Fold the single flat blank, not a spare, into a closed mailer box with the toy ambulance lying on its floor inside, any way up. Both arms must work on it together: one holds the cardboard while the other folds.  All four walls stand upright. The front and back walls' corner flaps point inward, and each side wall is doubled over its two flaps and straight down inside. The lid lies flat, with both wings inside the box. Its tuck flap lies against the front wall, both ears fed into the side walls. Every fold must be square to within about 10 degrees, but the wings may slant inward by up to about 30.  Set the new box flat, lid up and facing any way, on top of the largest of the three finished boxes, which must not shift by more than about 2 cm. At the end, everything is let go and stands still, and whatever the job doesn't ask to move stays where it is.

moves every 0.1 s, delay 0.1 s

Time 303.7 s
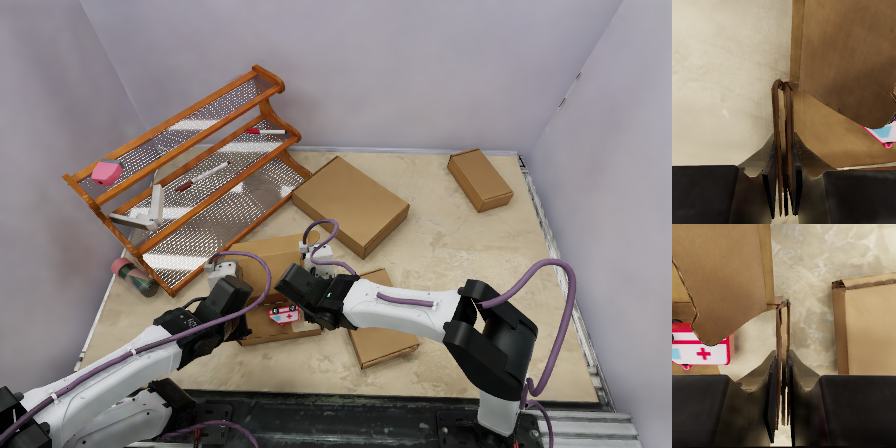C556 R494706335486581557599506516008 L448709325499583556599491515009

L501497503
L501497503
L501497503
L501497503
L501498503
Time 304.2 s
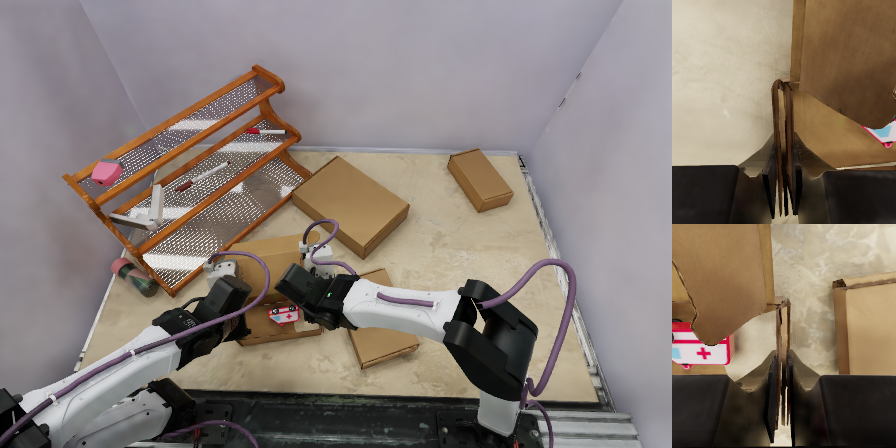C556 R494706335485581556599507516008 L448709325500583556599491514009

L501498503
L501498503
L501498503
L501498503
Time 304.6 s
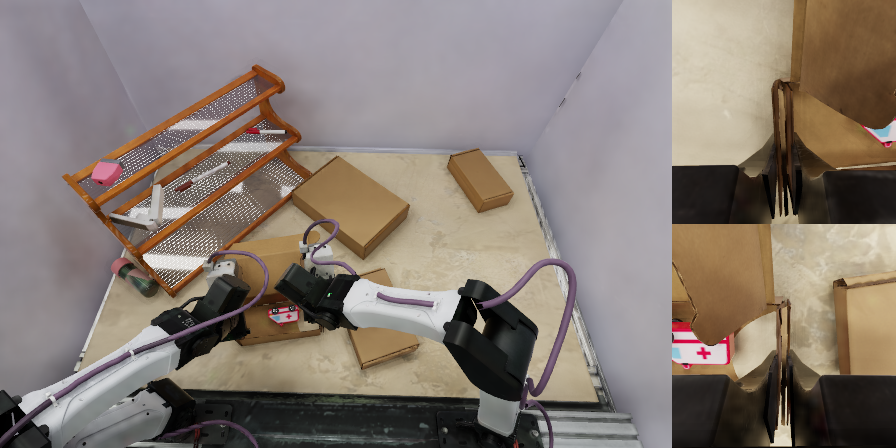C556 R494706335485581556599507516008 L448708325500583556599491514009

L501498502
L501498502
L501498502
L501498502
L501498502
L501498502
L501498502
L501498502
L501498502
L501499502
L500499501501499500518
L500499501501499500518
L499499499500499500515
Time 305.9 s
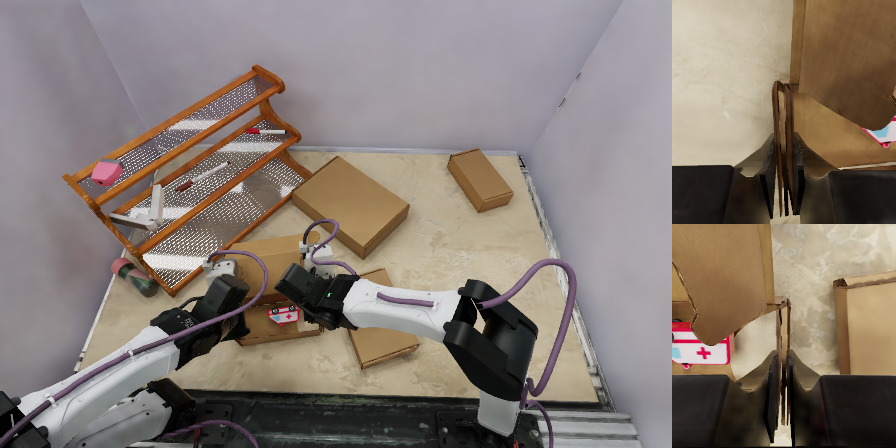C556 R494706334485581556598507516008 L449708326501582557598489514018

L495504493497500503500
L492498489494500505500
L491490487494500505500
L491479487494501505500
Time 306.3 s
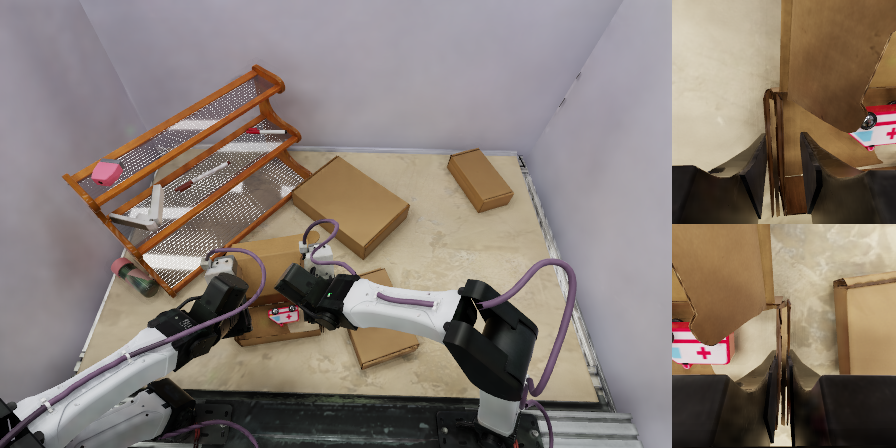C556 R494706334485581556598507516008 L449706327503580559598486514026

L491473487494501505500
L492479488494501505500
L492489488493501505500
L495497490494501503515
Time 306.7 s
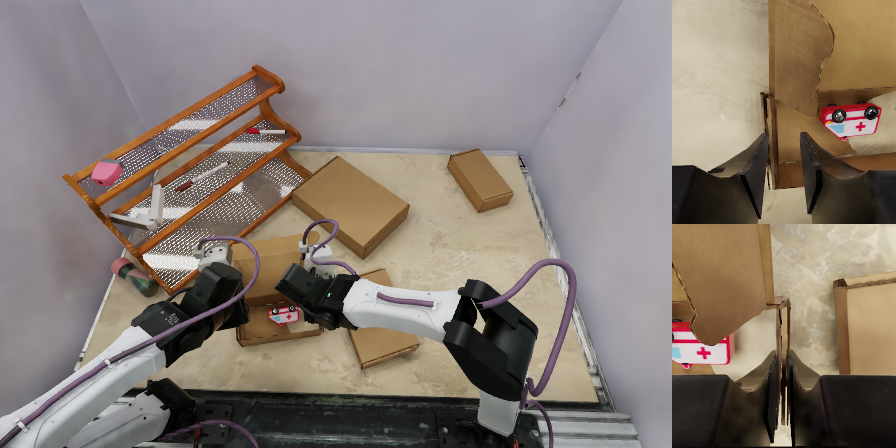C556 R494706334485581556598507516008 L450695328505578562598483514026

L499499494496501500515
L503495501498501497529
L507491507500501494518
L506492513500502495515
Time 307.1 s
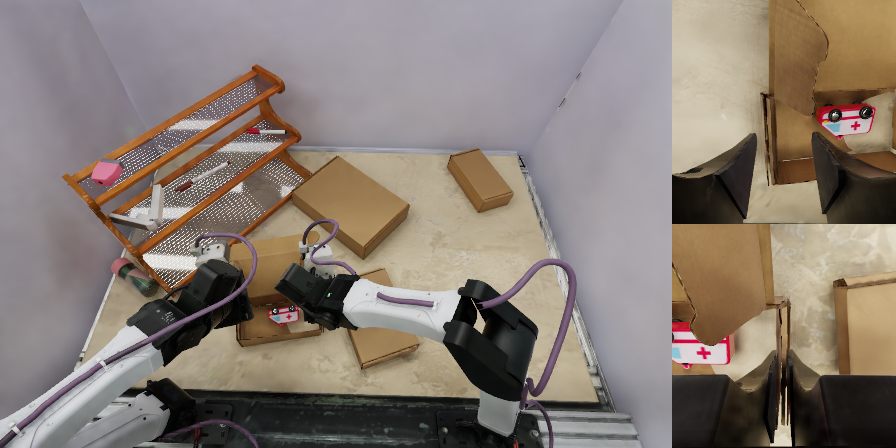C556 R494706334485581556598507516008 L450693329505577563597481515052

L505496517500503496500
L502502517498503499500
L500506516496504501500
L500505510496505502500
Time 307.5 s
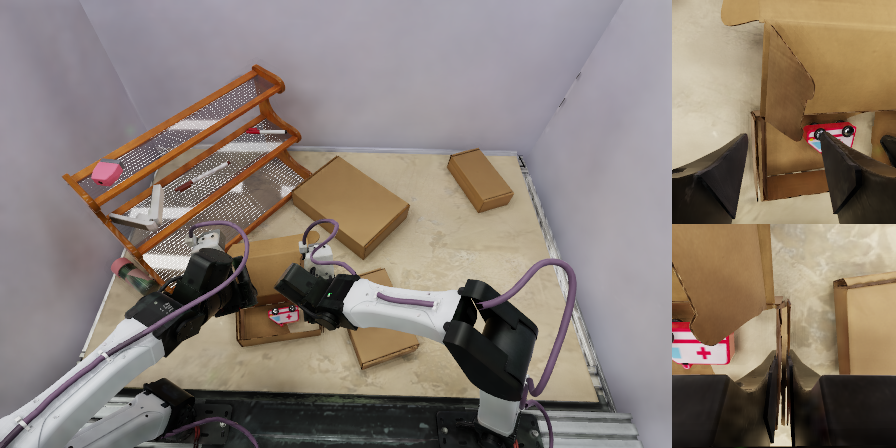C556 R494706334485581556598507516008 L451690335508575565595475517060

L500504505496505502500
L497504498496506502500
L494504494496506502500
L490505491495505503500
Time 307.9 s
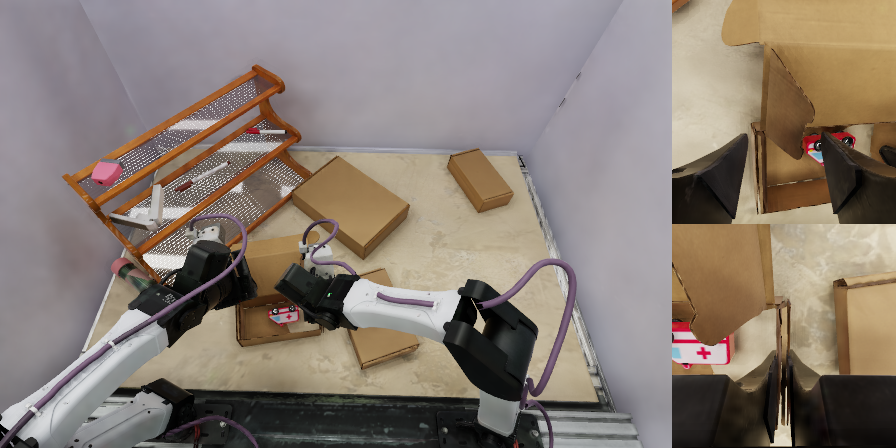C556 R494706334485581556598507516008 L450690338508575565595475517060

L490504490496506503500
L493506488495506503500
L493509487494506503500
L492512485493505503500
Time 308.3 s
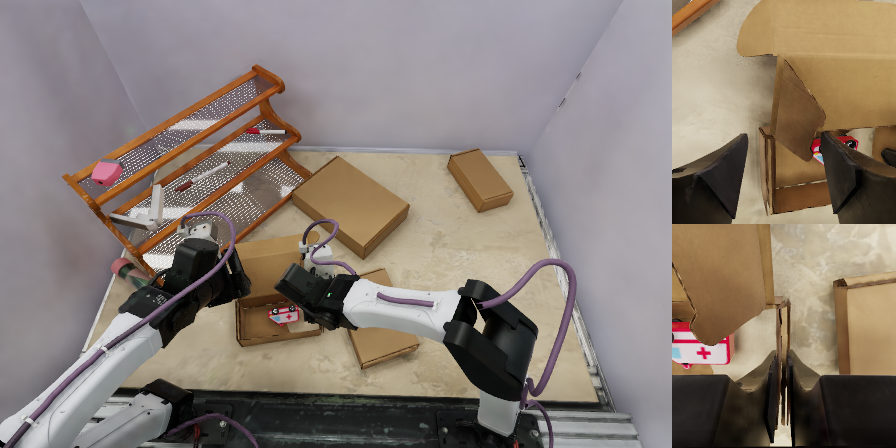C556 R494706334485581556598507516008 L447688339509573567595474516060

L491513484492505503500
L491514484492504503500
L492516483491504503500
L495518483491505503500
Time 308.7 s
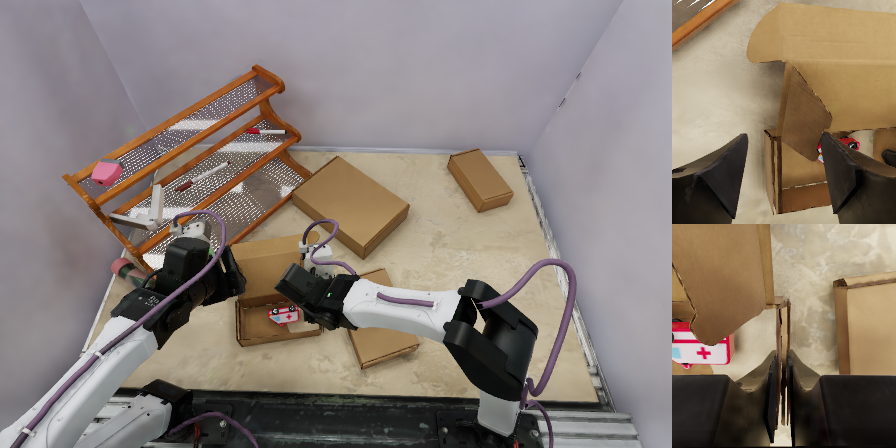C556 R494706334485581556598507516008 L445687339509572569595473516060

L497518483490505503500
L499519483490505504500
L499519483490505504500
L499519483491504504500
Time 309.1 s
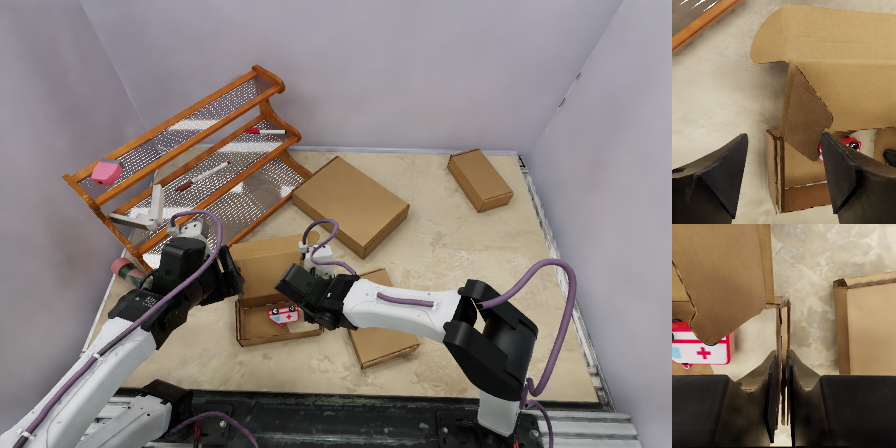C556 R494706334485581556598507516008 L444686339509572569595473516060

L499519483491504504500
L499518484491504503500
L499513488493503502500
L500507494496502501500
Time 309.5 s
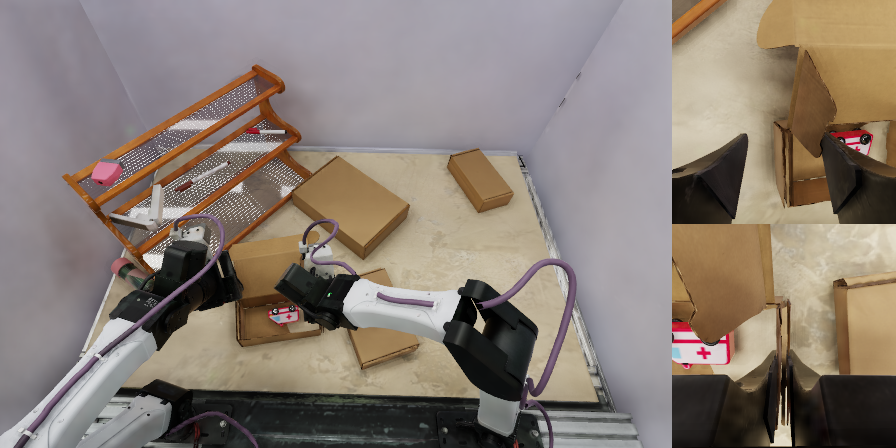C556 R494706334485581556598507516008 L443690336508576565596477516060

L501504498
L501501500
hold
L501499502
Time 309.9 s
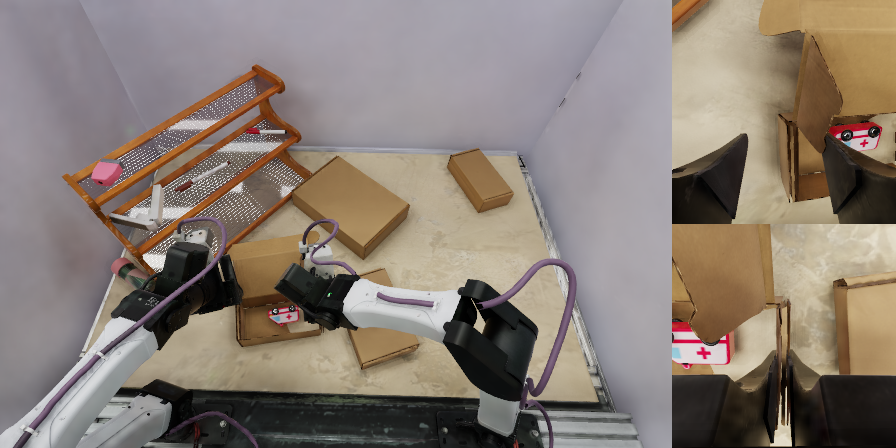C556 R494706334485581556598507516008 L443691335508578562596478515060

L501498502
L500499502
L501498502
L501499501
L501499502
L501498502
L501499501
L502499499
L503500497500499500500
L505500488
L505500481
L503500477
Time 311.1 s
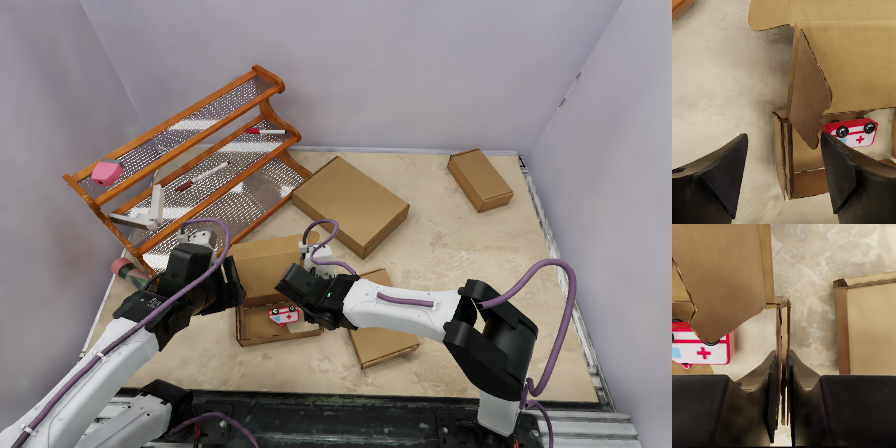C556 R494706334485581556598507516008 L445691334510578562597477513060

L500500476499496501500
L497502482498497500500
L496504488498498499500
L494506491497499495481
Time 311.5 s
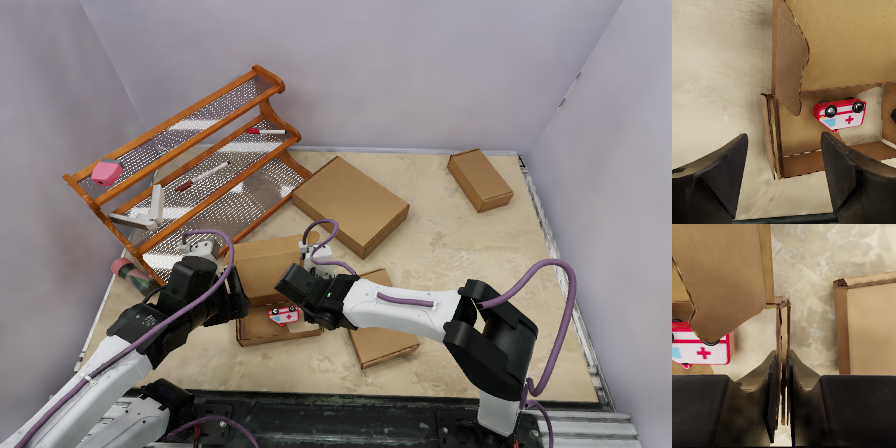C556 R494706334485581556598507516008 L448690328513576563596475510060

L495507492497501490481
L494507492498502485468
L496505492499504483481
L500503493501507481471
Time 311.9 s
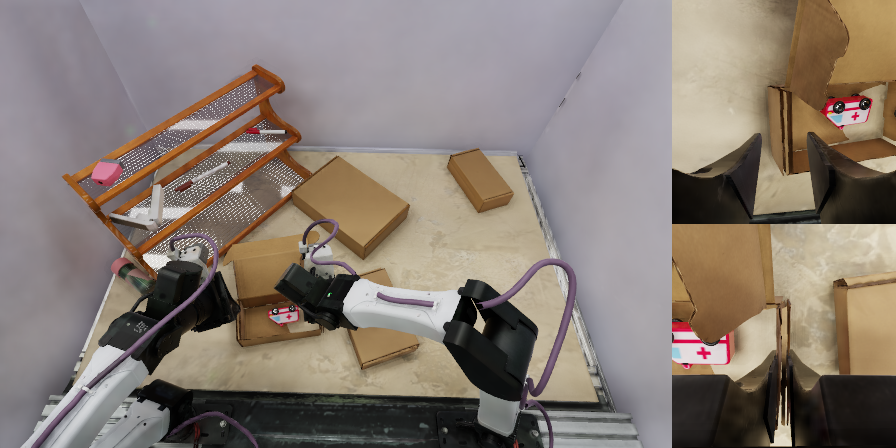C556 R494706334485581556598507516008 L444693326517577561593467515031

L504500495502508481483
L506499497503510479482
L509497498504511477495
L509496501505512475500
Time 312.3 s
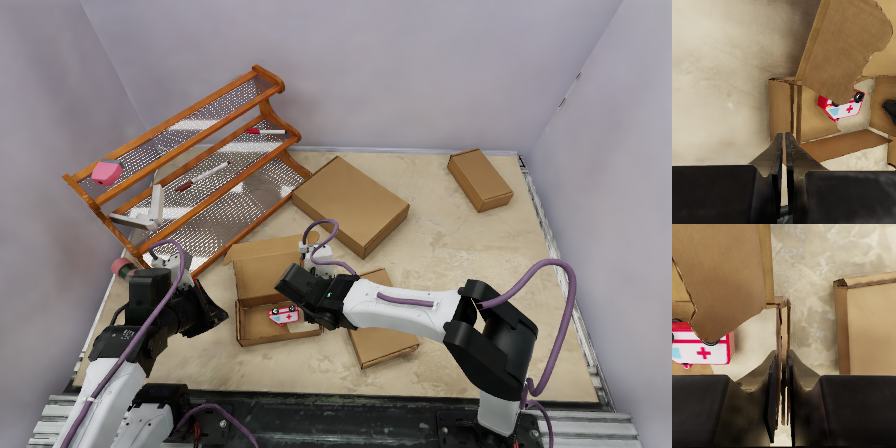C556 R494706334485581556598507516008 L442695325531573560585451516001

L510494502506512473500
L511495502506513473500
L511495501507512472500
L511493502509512473500
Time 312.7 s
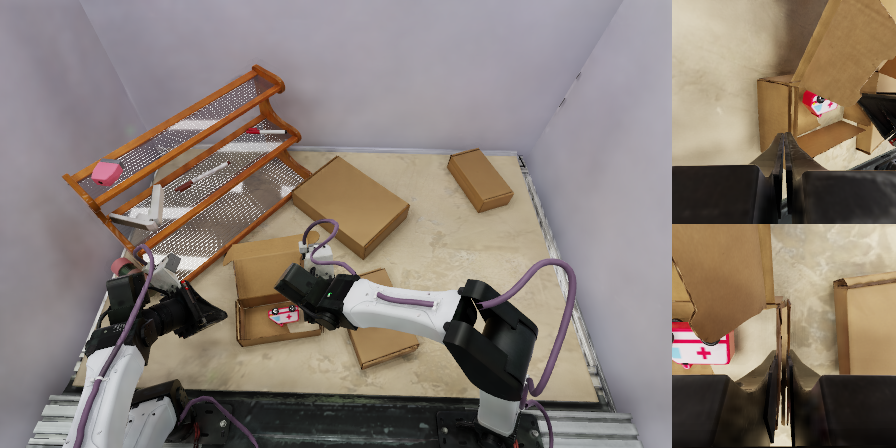C556 R494706334485581556598507516008 L441697325550564558572432514000

L509492502510511472500
L508492503509510473500
L506491504509508474500
L508492503509506480500
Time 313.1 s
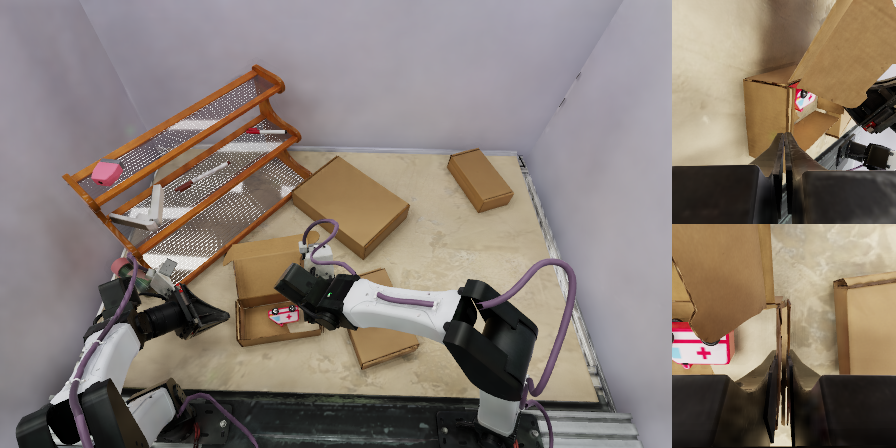C556 R494706334485581556598507516008 L442699326568550554552416513000

L509492503508504485500
L510493502507503490500
L509493502505503492500
L510495499502502493500
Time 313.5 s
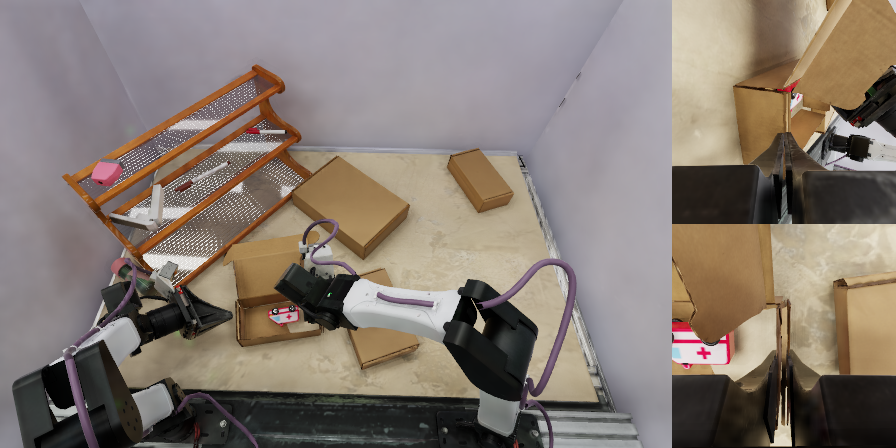C556 R494706334485581556598507516008 L443700327574539555542410508000

L510495498501502494500
L508494497501502495500
L505492498501502495500
L504492499502502496500
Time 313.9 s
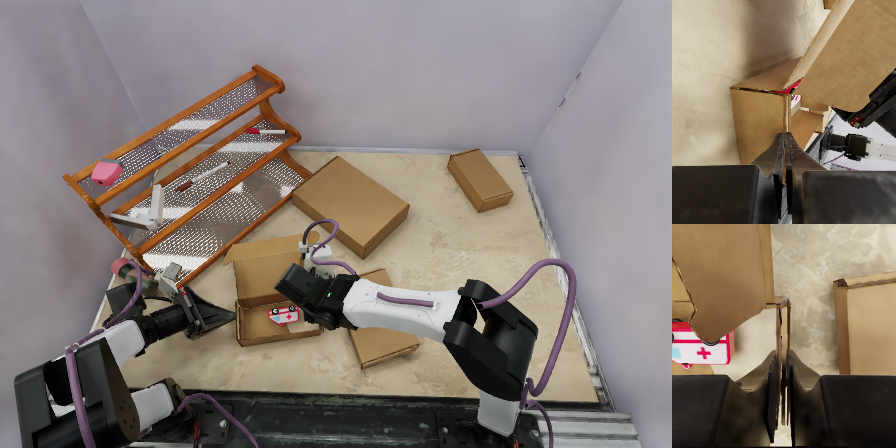C556 R494706334485581556598507516008 L445701327575538554540409508000

L504492498502502496500
L504492498502502496500
L504493498501502496500
L503495499501501497500
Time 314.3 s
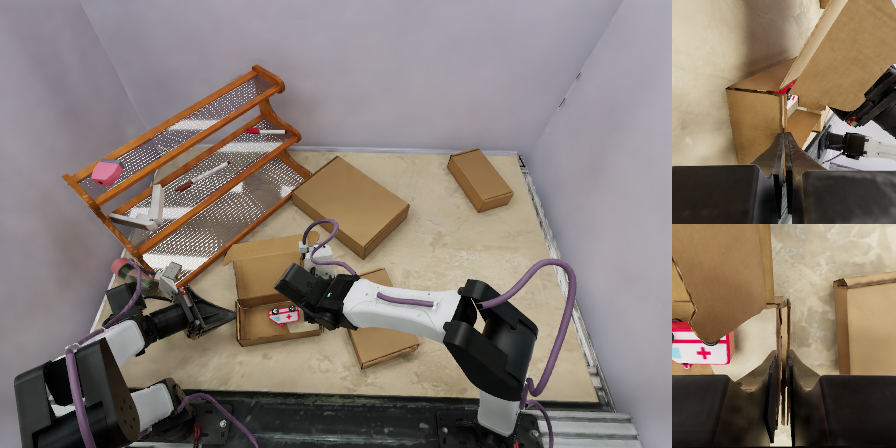C556 R494706334485581556598507516008 L445700327576536554539408507000

L502497499
L501498499
hold
hold
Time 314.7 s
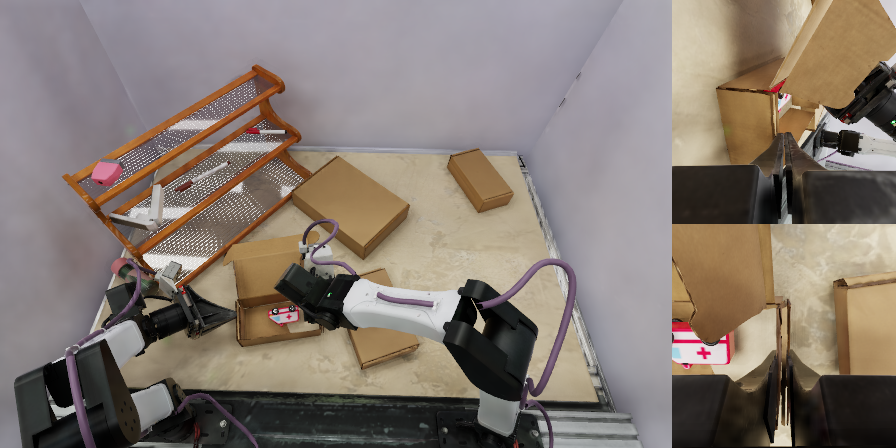C556 R494706334485581556598507516008 L446699327577534554537407505000

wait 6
L501502500
L502502501
L505504501
L506505502502499502500
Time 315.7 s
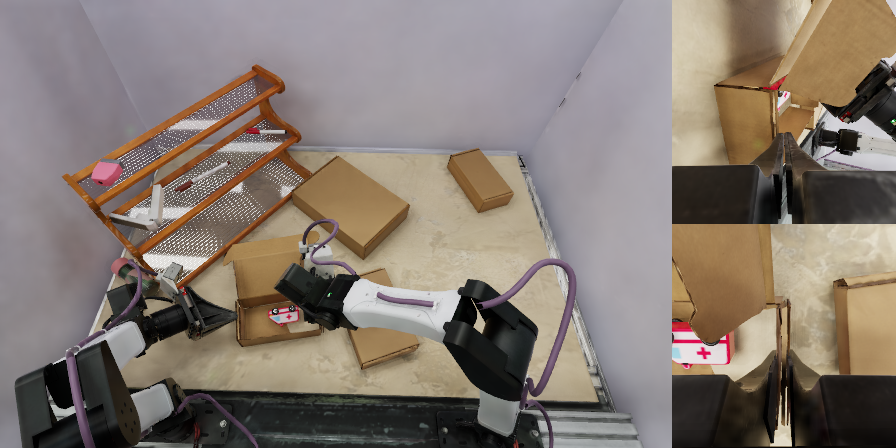C556 R494706334485581556598507516008 L446699326578534553536407506000

L504507503502499503500
L500508505503498503500
L496509508503498504500
L495508507502498504500
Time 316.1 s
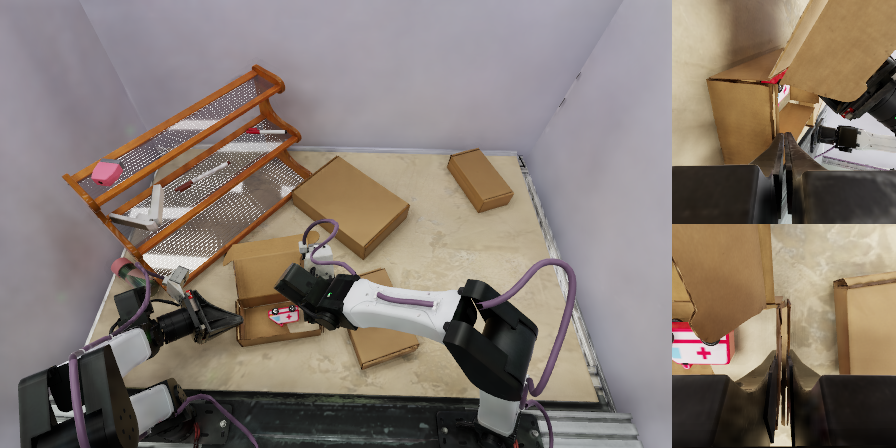C556 R494706334485581556598507516008 L449700325579532552535406506000

L495509506501498504500
L495510505501498504500
L495511504501498504500
L495511504500498505500
